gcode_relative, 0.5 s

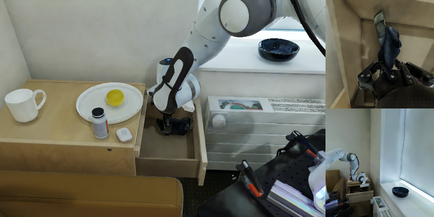R 603 123 44, 0 0 -100, -87 49 0, 37. Camera -71 564 829, 66 -41 -64, -53 -85 0

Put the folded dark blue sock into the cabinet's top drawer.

G91 G1 X-0.7 Y-0.1 Z0.7 A0.0 B0.1 C0.0 S84.6
